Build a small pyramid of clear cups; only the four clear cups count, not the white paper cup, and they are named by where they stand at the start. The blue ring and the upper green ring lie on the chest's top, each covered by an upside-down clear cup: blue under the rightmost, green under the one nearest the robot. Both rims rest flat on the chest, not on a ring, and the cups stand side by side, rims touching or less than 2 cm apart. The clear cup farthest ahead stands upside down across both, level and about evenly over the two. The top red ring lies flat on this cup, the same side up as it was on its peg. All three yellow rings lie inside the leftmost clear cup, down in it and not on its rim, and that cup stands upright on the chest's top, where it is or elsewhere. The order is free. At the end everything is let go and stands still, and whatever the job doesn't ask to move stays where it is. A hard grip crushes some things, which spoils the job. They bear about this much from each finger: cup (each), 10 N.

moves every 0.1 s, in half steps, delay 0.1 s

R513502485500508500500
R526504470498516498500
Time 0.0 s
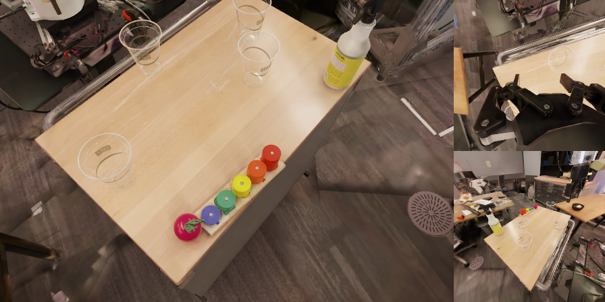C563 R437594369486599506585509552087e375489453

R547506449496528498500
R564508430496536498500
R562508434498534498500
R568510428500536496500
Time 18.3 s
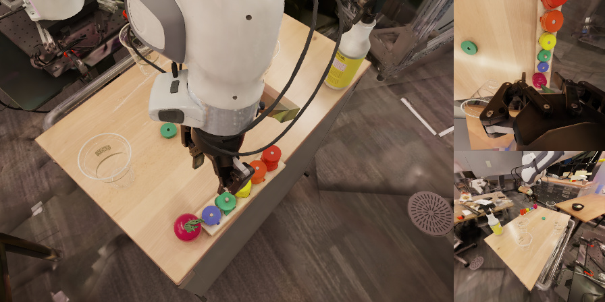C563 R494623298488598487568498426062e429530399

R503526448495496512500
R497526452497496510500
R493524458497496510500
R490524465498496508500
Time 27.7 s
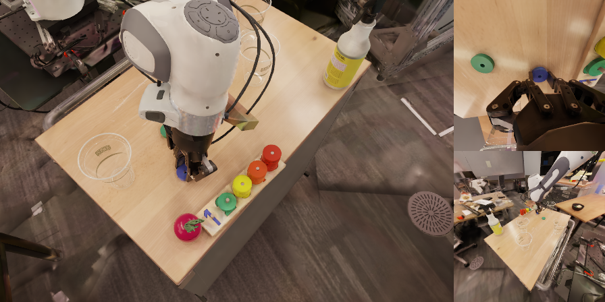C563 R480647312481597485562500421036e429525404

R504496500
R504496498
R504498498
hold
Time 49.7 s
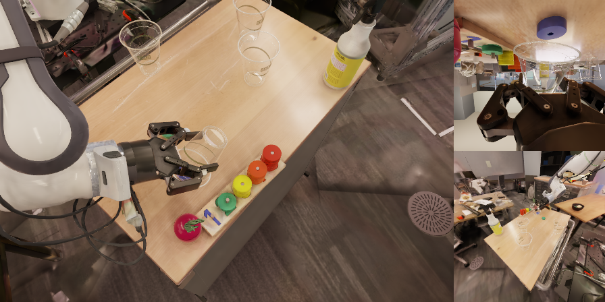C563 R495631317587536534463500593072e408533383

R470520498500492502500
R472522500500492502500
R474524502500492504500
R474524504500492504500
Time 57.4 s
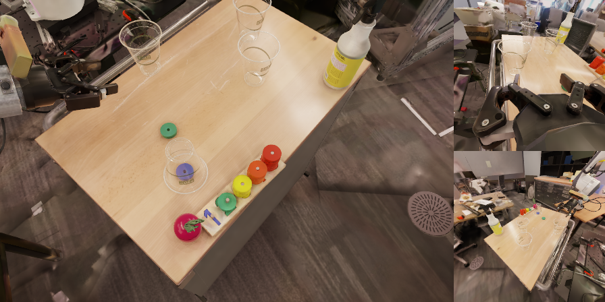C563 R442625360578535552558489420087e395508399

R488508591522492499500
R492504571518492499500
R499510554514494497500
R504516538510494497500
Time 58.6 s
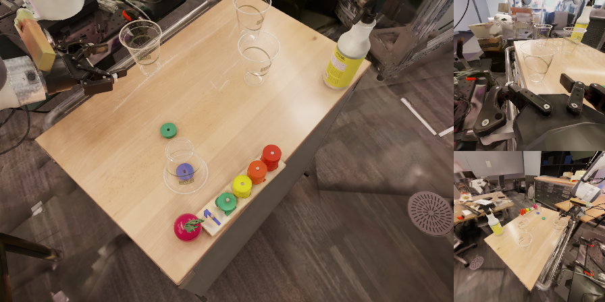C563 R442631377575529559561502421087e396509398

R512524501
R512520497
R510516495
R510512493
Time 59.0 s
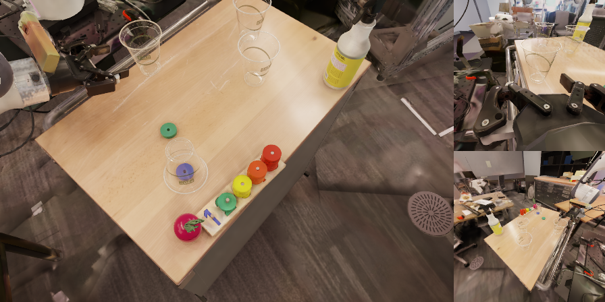C563 R442633378575529560562502421087e397510397

R510510493
R509510491
R508510494
R504508494
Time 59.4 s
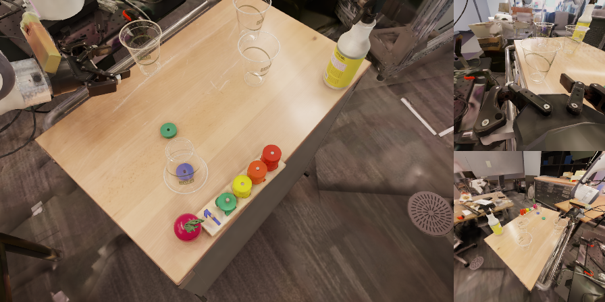C563 R443634378575528559562501421087e397511397

R502504494
R500502494
R500498494
R500496496
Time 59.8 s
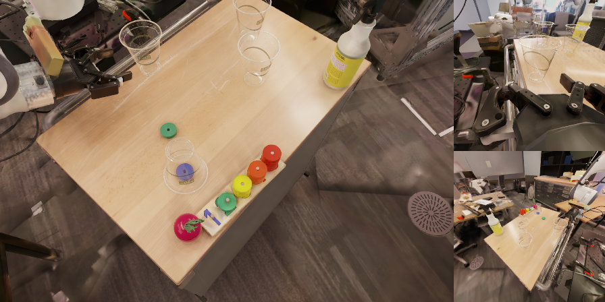C563 R443635378575528559562501421087e398512396

R498494498
R498494500
R498494502
R498494502
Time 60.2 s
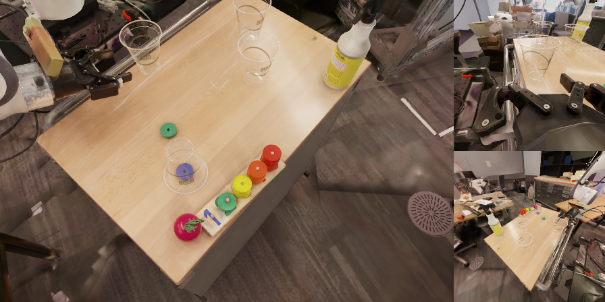C563 R443635377575528559562500421087e398512396

R500494504
R500496504
R500496504
R500496504
R500496502
R498496502
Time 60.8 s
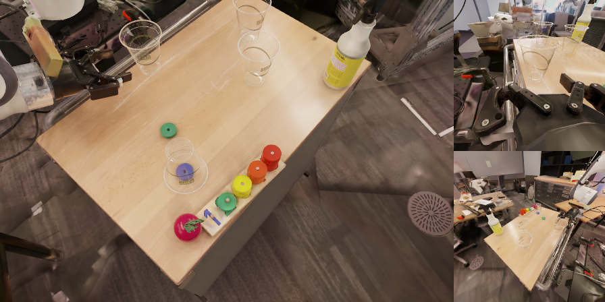C563 R443635377576528559562500421087e398512396

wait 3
R509500509
R519502517
R528504524
R536506526
R538508528
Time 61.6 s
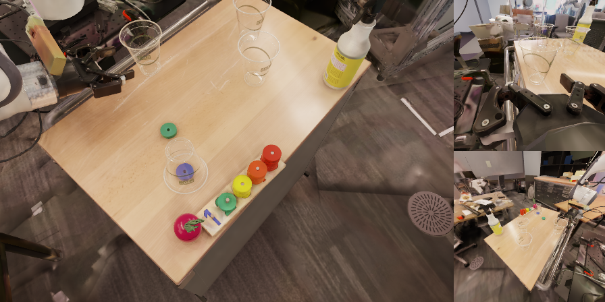C563 R445635379576526560562501422087e398512396

R538512528
R538514528496502504500
R538514526494502504500
R527512518494502504500
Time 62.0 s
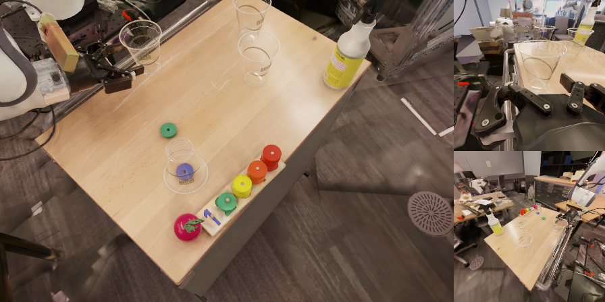C563 R450635383576524561562501422087e400512396

R523512517494502504500
R521510515492502504500
R521512515492502504500
R519510515492500504500
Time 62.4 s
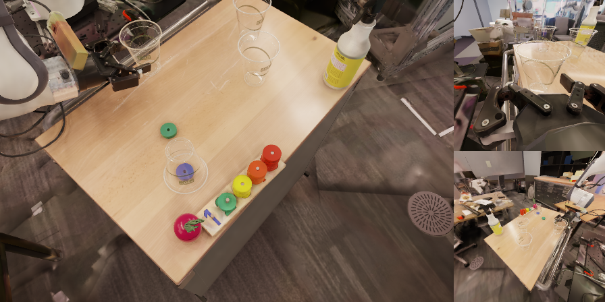C563 R453636385576524561562502422087e401512396

R519510515492500504500
R519510515492502504500
R521510515492502504500
R515510513492502504500
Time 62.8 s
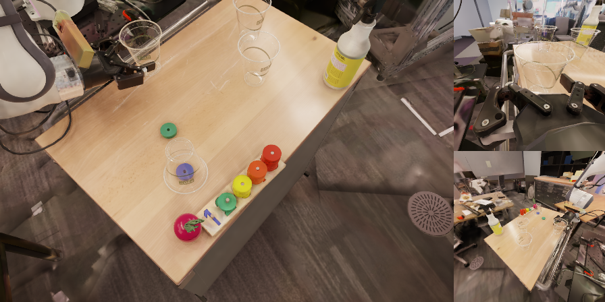C563 R456636386576524561562502422087e402512397

R511508509492502504500
R506508506492502504500
R504508504492502504500
R504508504492502504500
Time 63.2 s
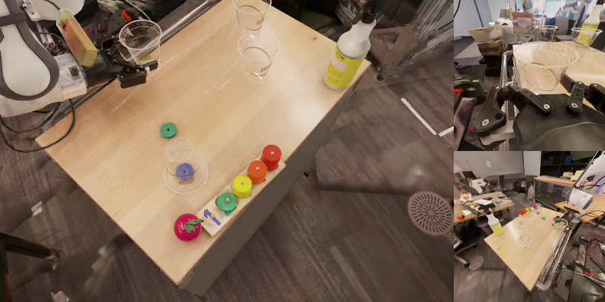C563 R457636387576524561562502422087e402512397

R504508504492502504500
R504504506494500504500
R504502506
hold
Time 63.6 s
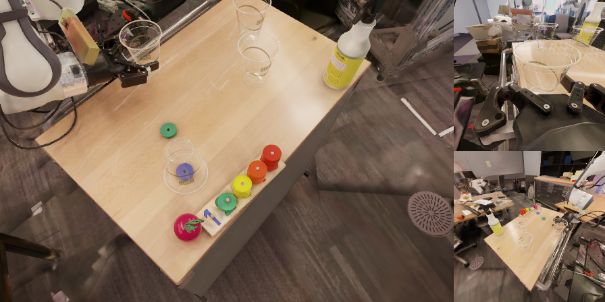C563 R457637388576526560562501421087e402511398

hold
R496502496
R496502496
R498502498
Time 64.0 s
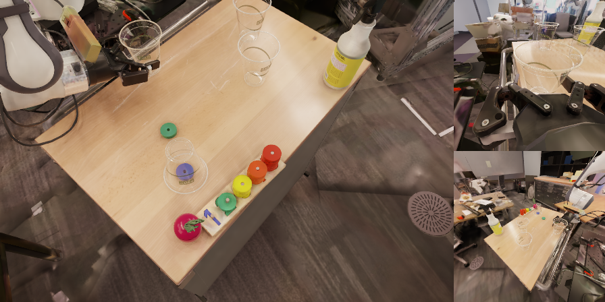C563 R457637388575528560562501421087e402510399

hold
hold
hold
hold
R500502500
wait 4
R500502500500500500485
R500502500500500500485
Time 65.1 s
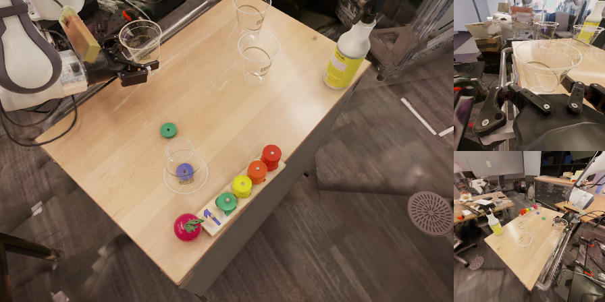C563 R457637388576528559562501421085e402510399

R500502500500500500488
hold
hold
hold
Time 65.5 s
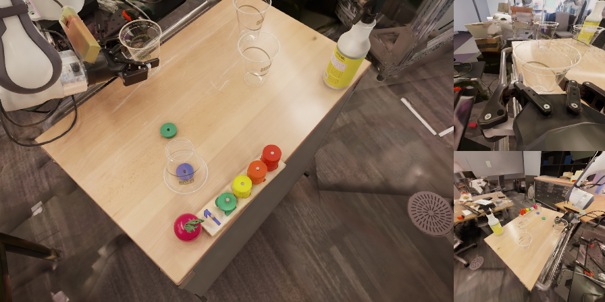C563 R457637388576528559562501421072e402510399

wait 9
R500502500500500500515
R500502500500500500515
R500502500500500500512
hold
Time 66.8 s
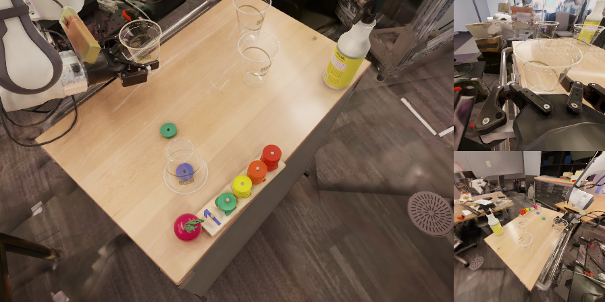C563 R457638388575528560562501421085e403511399

R504496496
R504494496
R504494496
R502494498
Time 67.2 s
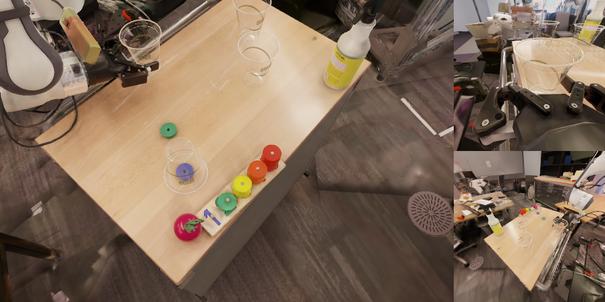C563 R457638388575528560562501421087e403511399

R502496498
R500496500
R500496500
R500496500
R500496500
R500496500
R500496500
R500496500
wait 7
R498498502
hold
hold
hold
hold
R500498502500500500485
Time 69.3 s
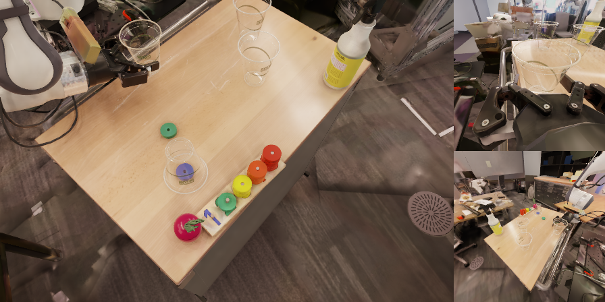C563 R457638388576528559562500421087e403511399

R500498500500500500485
R500498500500500500488
hold
hold
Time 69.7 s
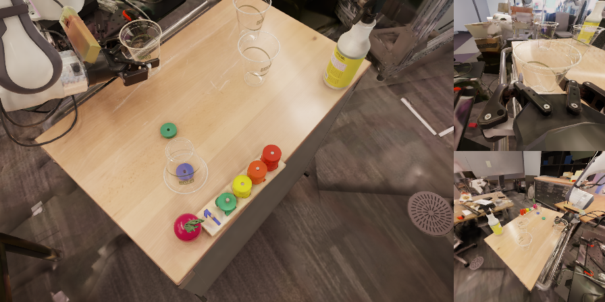C563 R457637388576528559562501421072e402510400

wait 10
R500476498
R502452496498500498500
R522430473488500493500
R541416449475502487500
R554424437469502484500
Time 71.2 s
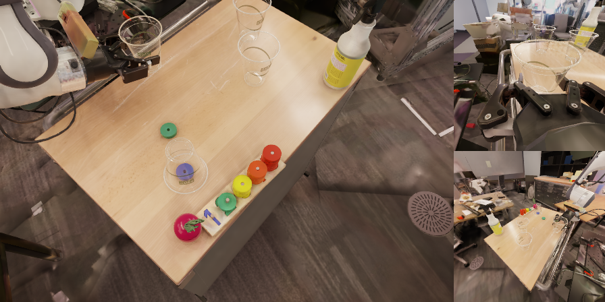C563 R459632386576528558561497421072e401508402

R564438428467504482500
R560462432467504484500
R558480434467504486500
R558488434465502486500
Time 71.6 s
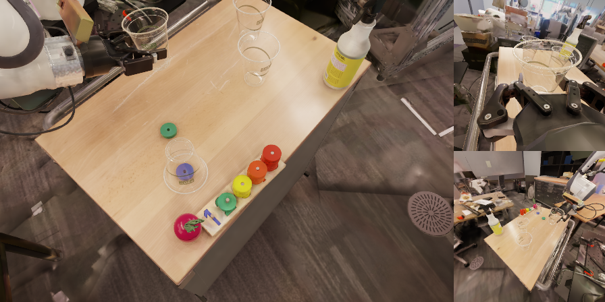C563 R467621376580529552558481421072e398503408

R543498451436488466500
R530506468405472448500
R517512481386462437500
R511516485411470451500
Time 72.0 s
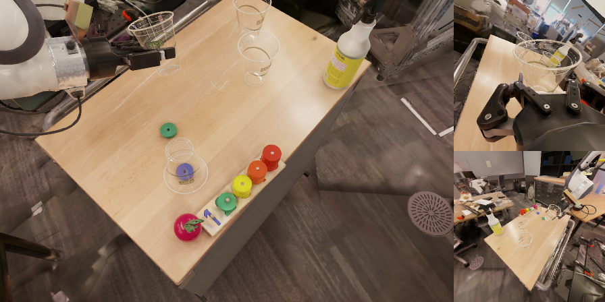C563 R472618371582530549557448436072e398502408

R507516486405468448500
R507516486392464440500
R505516486378456431500
R505516486373454430500
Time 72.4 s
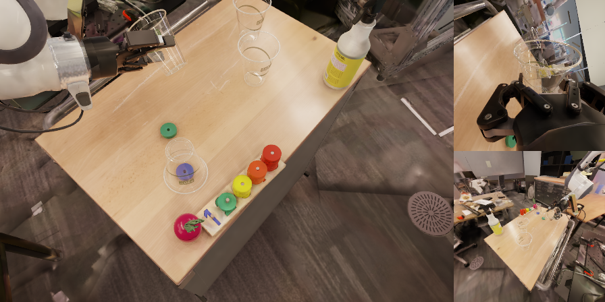C563 R473618371582530548544412480072e398502408

R503516486402466446500
R501518486401464446500
R501518488390460441500
R499520488376454433500
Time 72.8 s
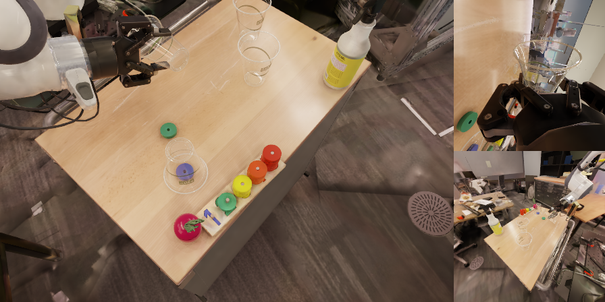C563 R473617370583529547513407535072e398503408

R499520490372452432500
R499520490403462450500
R497518490401460448500
R514518467420474463500
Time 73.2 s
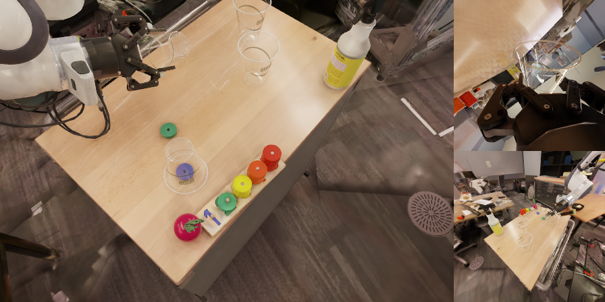C563 R473618370583529547477441578072e397503408

R529520444432486474500
R545522423447500485500
R559520410453506487500
R557522418461508490500
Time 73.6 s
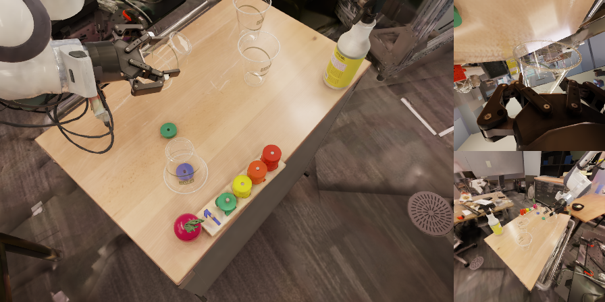C563 R476618364585533542467471590072e398503408

R557526420465508490500
R553530425467508492500
R552532429470508494500
R541532445476504495500
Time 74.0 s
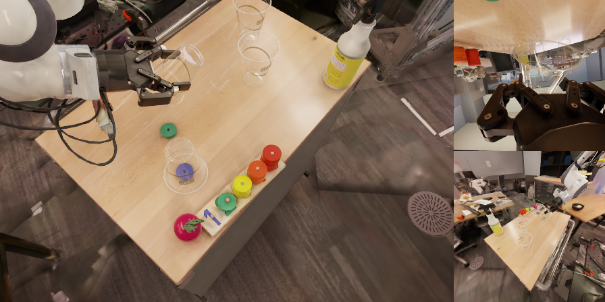C563 R483617354588535532471486595072e399504407

R535540456480502495500
R530546462484502497500
R528550464484502497500
R526550468486502497500
